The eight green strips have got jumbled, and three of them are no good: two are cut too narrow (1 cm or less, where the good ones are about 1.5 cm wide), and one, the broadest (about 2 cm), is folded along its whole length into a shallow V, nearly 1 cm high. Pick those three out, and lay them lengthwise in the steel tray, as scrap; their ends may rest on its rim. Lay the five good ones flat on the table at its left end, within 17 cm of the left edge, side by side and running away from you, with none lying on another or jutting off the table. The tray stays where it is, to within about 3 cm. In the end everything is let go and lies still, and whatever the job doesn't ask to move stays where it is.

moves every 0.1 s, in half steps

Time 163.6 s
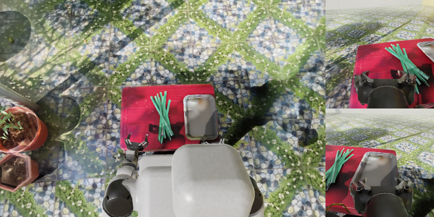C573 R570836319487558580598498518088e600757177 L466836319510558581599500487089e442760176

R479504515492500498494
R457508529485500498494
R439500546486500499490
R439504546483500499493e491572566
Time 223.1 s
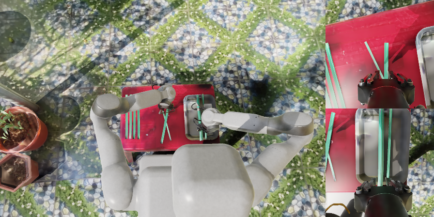C573 R561843324500600500600500506028e636724299 L506856358499600500599501484024e440731322

L513502499500502500500
L513502499
L511502498
L503502498
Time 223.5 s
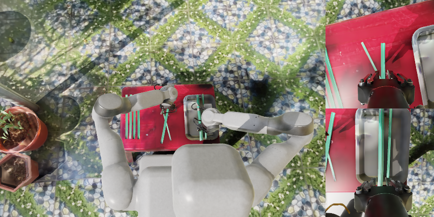C573 R561843324500600500600500506028e636724299 L508856358500600500598500483024e442732323

hold
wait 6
L498514501
L497528502
L499528498
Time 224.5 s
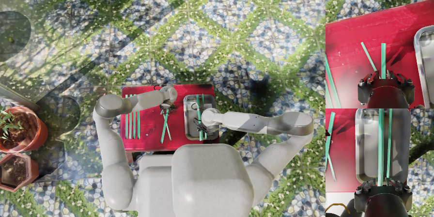C573 R561843324500600500600500506028e636724299 L508859358500600500599500483024e442733322

L500522496
L502514499
L502512499
L502510499
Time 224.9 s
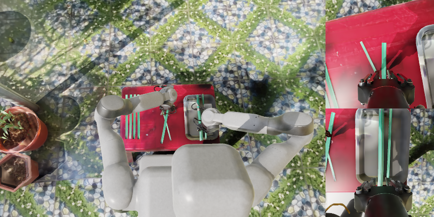C573 R561843324500600500600500506028e636724299 L508862358500600500599501483024e443735322

L501510497
L501508497498502501494
L501508497498502501494
L498508497500500500488
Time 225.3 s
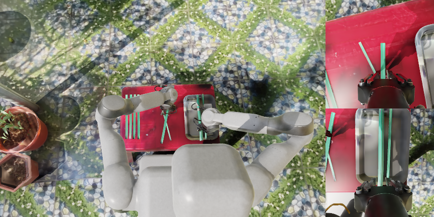C573 R561843324500600500600500506028e636724299 L508862358500600500598500483018e444736322

L495508496500500500489
L494508494499500503491
L492506495499500503493
L492506495498500501495
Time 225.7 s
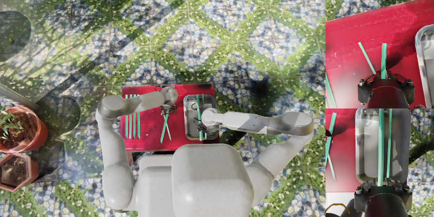C573 R561843324500600500600500506028e636724299 L509862358500600500599500483013e444735322

L494506494498500501495
L495486496498500501504
L495468496
L501440502
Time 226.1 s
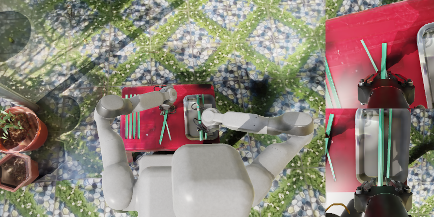C573 R561843324500600500600500506028e636724299 L507859356498600499599501483013e443734322

L507420508
L510442508
L509474506e489498497
L507494500e495508496
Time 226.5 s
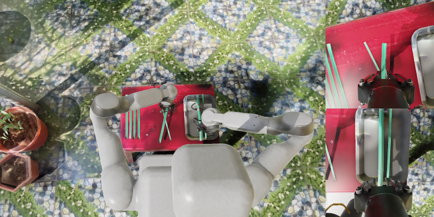C573 R561843324500600500600500506028e636724299 L507851357499600499599501483013e440730322

L507496500
L508494502
L507494503
L507494503
